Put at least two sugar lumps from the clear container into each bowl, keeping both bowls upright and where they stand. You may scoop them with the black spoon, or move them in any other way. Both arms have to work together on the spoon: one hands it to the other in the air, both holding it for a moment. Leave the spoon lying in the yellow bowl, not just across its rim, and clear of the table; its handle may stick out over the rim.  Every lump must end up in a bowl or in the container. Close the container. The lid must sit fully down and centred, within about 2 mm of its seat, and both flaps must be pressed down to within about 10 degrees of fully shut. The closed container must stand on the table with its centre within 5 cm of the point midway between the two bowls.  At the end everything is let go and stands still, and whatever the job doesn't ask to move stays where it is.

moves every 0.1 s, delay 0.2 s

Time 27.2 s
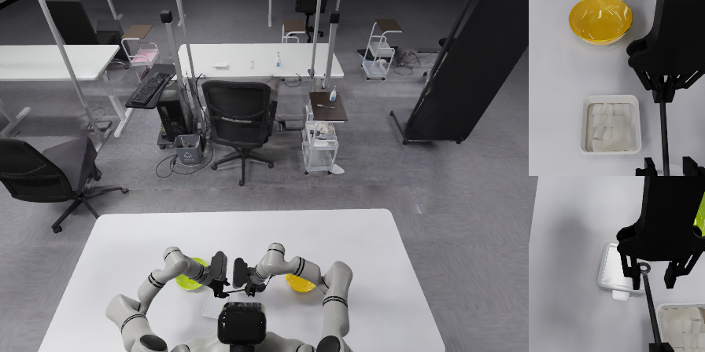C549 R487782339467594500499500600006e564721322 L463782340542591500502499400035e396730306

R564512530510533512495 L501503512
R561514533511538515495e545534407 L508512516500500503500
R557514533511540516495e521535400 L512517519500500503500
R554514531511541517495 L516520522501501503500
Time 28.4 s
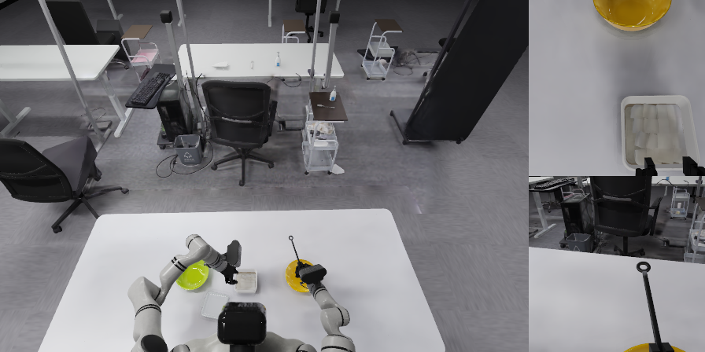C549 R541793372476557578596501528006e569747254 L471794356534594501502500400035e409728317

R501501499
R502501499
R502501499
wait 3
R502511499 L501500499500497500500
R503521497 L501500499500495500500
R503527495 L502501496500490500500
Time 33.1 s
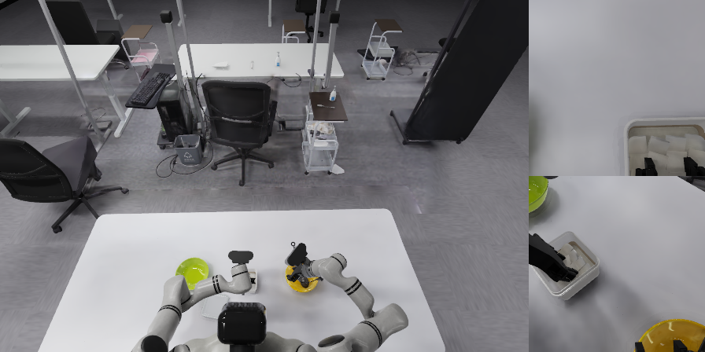C549 R530789360467591526563501578036e592724299 L480808357499597526600501502033e432733318

L501502499e499494505
hold
L501502499
L501502499500499500507
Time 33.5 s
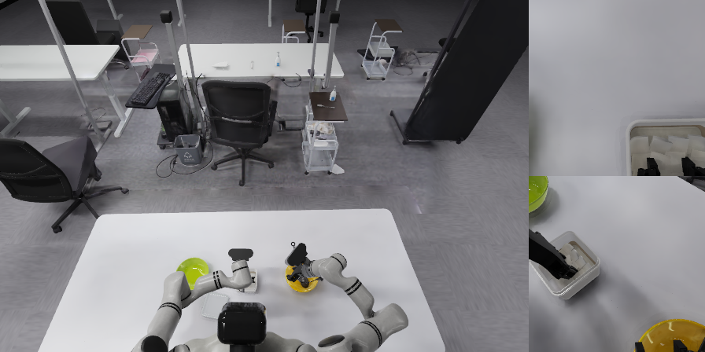C549 R530789360467591526563501578036e592724299 L480808357499597524600501501030e432731320

L501502499
L501502499
L501502499
L501502499
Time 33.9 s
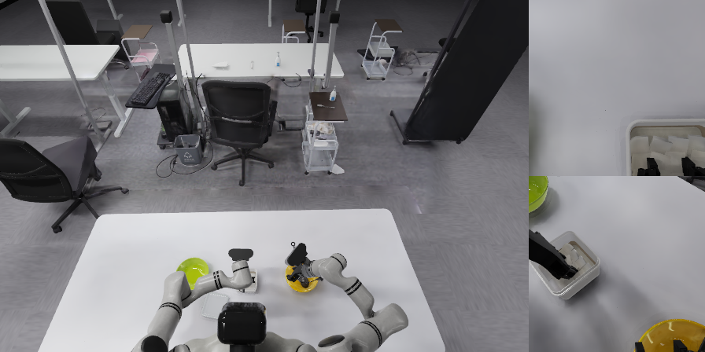C549 R530789360467591526563501578036e592724299 L480808357498597525600501502030e432730320

L501502499
L501502499
L501502499
L501502499
L501495499
L501488499
L501477500
L499470502e497482513
L499473502e497482513
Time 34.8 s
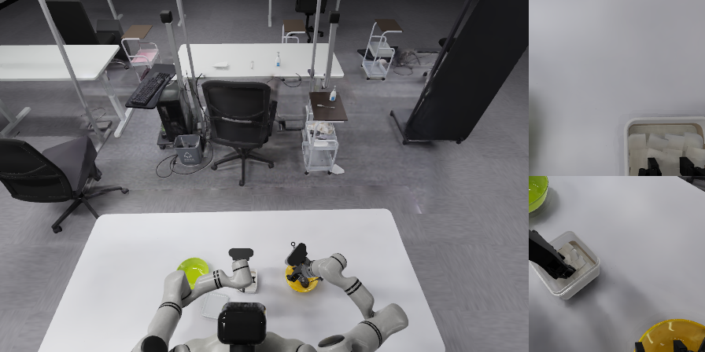C549 R530789360467591526563501578036e592724299 L481804356499597524600501502028e432728322

L498479503
L499489502
L500496501
hold
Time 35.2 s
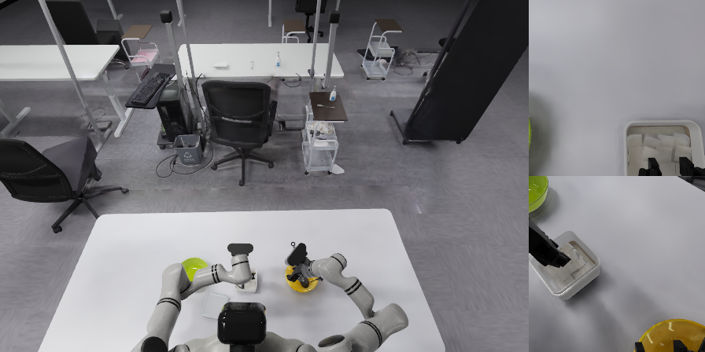C549 R530789360467591526563501578036e592724299 L480795357499597524600501502028e432724325

hold
L500506505506500499514
L500512510513500499508
L501523511513500500500
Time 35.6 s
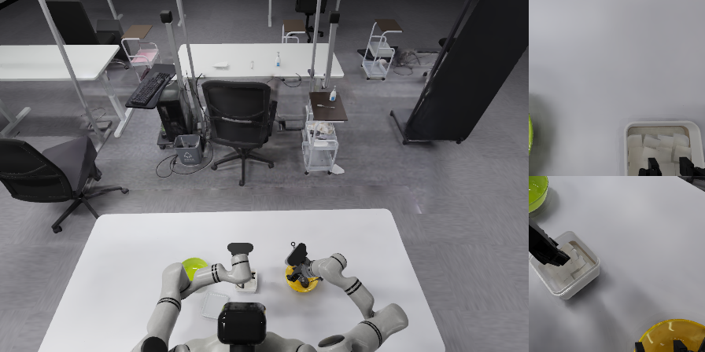C549 R530789360467591526563501578036e592724299 L480796358498596528600501502032e432725324

L503530511511500499500
L502525507505500499500
L501517502499500499500e499498501
L501509502491500500500e503487510
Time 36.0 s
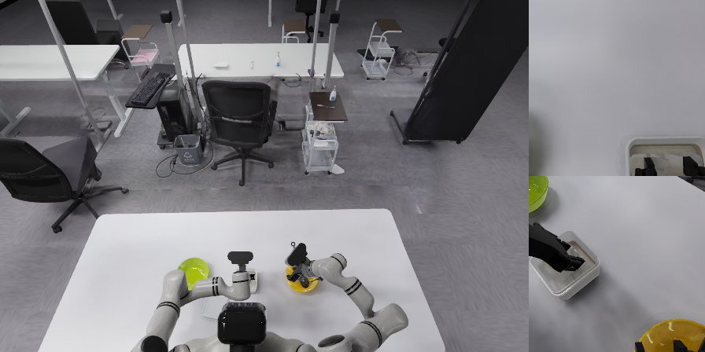C549 R530789360467591526563501578036e592724299 L480806362498591541600501502036e430729322

L500505503484500500500
L500503503481499500500
L500503502481499500500
L502501501490499499500
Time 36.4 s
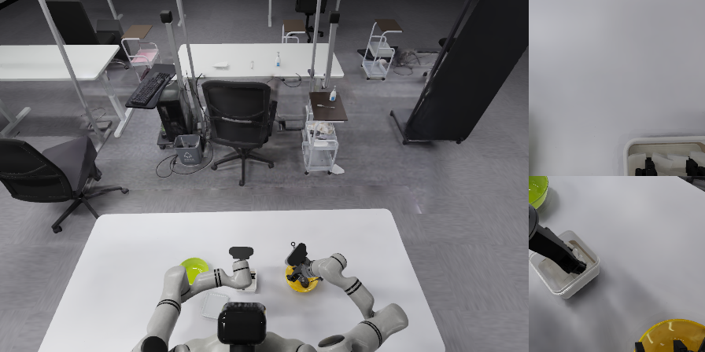C549 R530789360467591526563501578036e592724299 L480809362498597523600501501036e432725324

L503500500
L502500499
hold
hold
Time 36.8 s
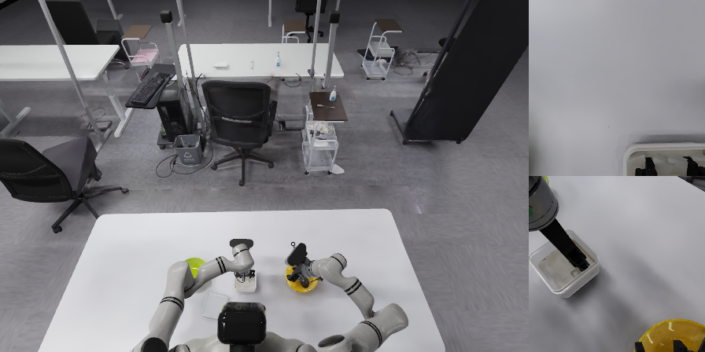C549 R530789360467591526563501578036e592724299 L480809363499599514600501502036e436722326

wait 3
L500500500500500500491
L500500500500500500491
L500500500500500500494
L500500500500500500495
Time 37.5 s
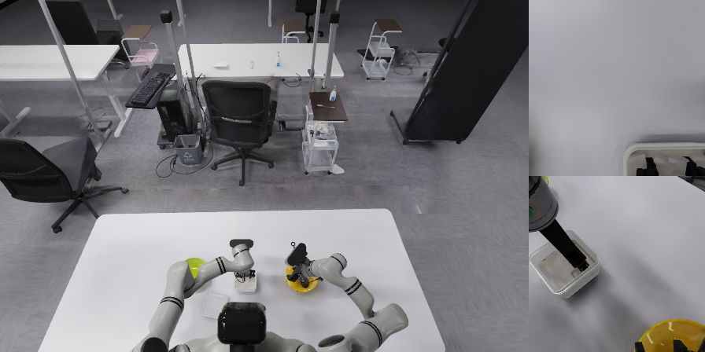C549 R530789360467591526563501578036e592724299 L480809363499599514600501502033e435722326

L500500500500500500495
L500500500500500500505
L500493499
L500485499
L499475499
L499469499
L499473499
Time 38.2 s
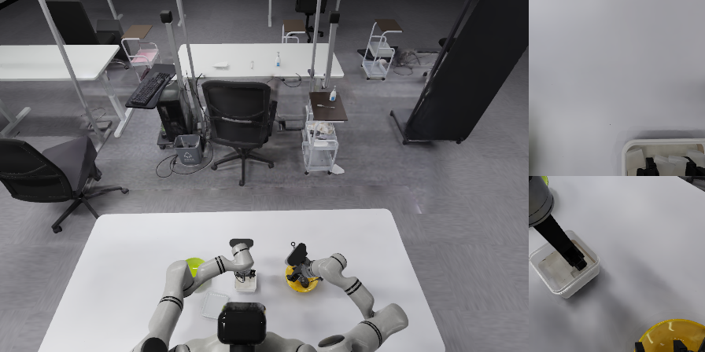C549 R530789360467591526563501578036e592724299 L481804362500599514600500502033e435720327

L498478500
L499488500
L499495501
hold
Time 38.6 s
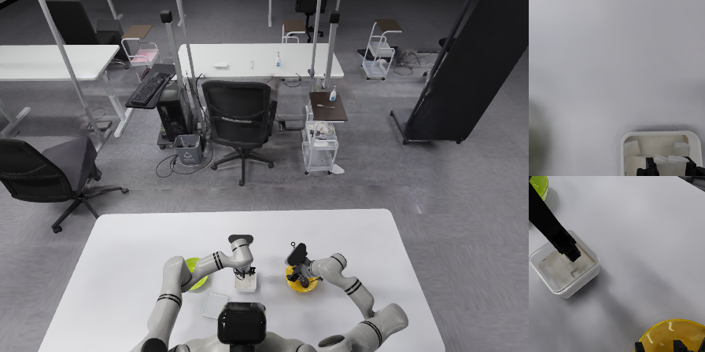C549 R530789360467591526563501578036e592724299 L481795361500599514600500502033e434717329

hold
R499500500 L496493500500502500500
R498500500500499500500 L493487501500503500500
R496501500500497500500 L474492503501513500500
R494501499500496500500 L456498503502522499500
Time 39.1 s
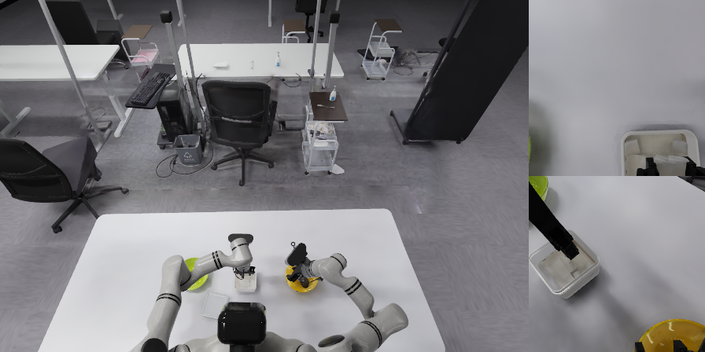C549 R530789360467591526563501578036e592724299 L480793361500599514600500500033e429716328

R489501499500496500500 L437502505502526499500
R486501500500495500500 L431502506503530498500
R484501500500493499500 L427503506504530498500
R483502499500492499500 L427503505504530498500
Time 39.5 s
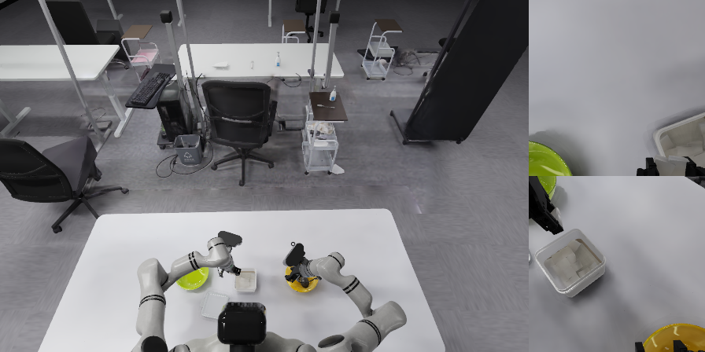C549 R527789359466591524558501581036e590724302 L460792361509598515591498458032e409715323

R480502498499491500500 L427502505503530498500
R478502498499490500500 L427502505503530498500e460492465
R476502499500489499500 L438509504502524499500e475499473
R476502499500489499500 L451517500501518499500
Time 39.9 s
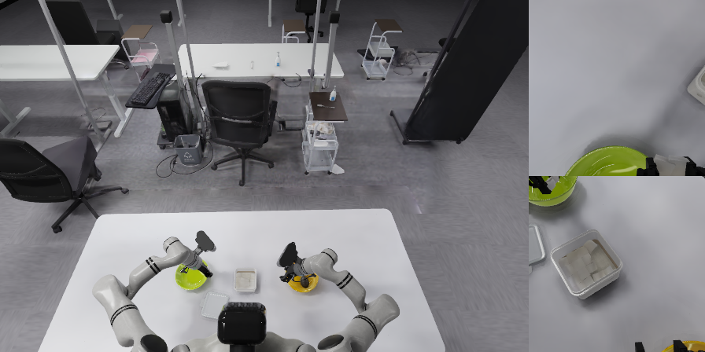C549 R521790359465592519548500588036e586724307 L432793363519597514559500419032e387713310

R476502499499490499500 L475529500501510498500
R476502498499490499500 L489539501500502499500
R475502498500489499500 L501535498
R476502498500489499500 L503524499
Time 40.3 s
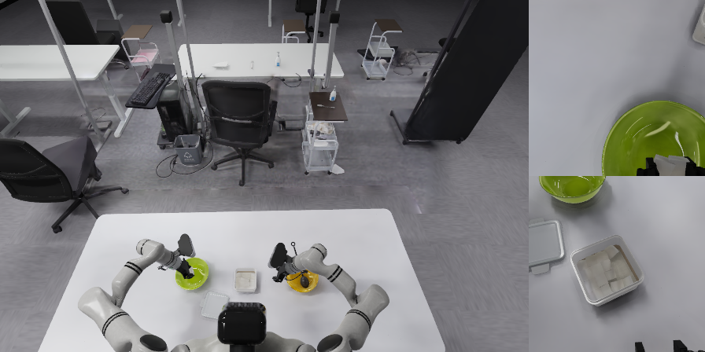C549 R512791359464592513535500594036e580723313 L419804363522597511544500410032e383715304

R476502498499489500500 L502511500500500500514
R476502497499489500500 L500504499500500500510
R476502497499489499500 L500489500500500500506
R476502497500489499500 L500477501
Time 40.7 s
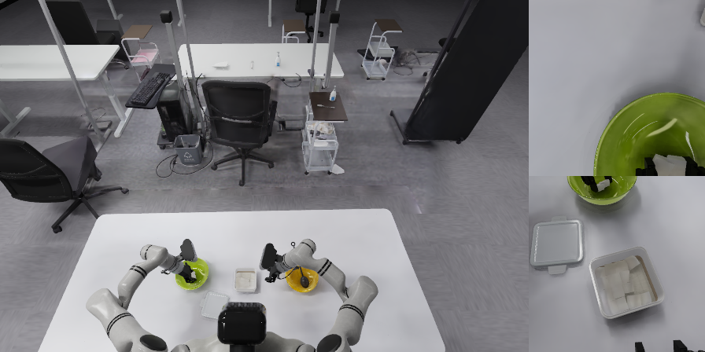C549 R503792358464593507520500598036e573723319 L419810363523597511544500410042e385718304

R478502498500491499500e479502509 L502463493500506503500
R480502498499492500500 L504456484500511505500
R483501498499493500500 L512473462499525511500
R485501498500494500500 L517492444499536516500
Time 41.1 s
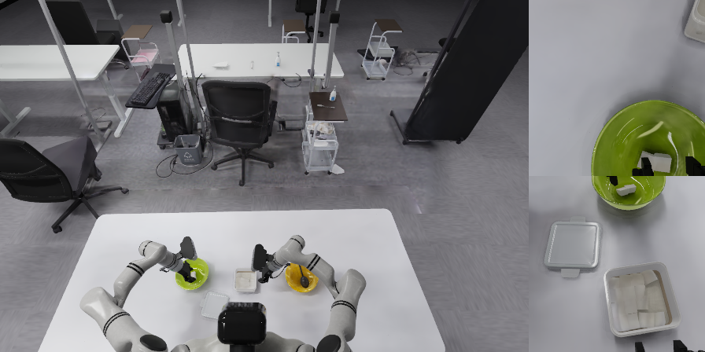C549 R495794358465594502507500600036e566722323 L422797359521597509537500407042e383714305

R488501498500495500500 L520510442498536515500e509508508
R490501498500496500500 L517519454499531513500e516518510
R492500499500497500500 L512526472499518508500
R494500499 L508526491500507502500
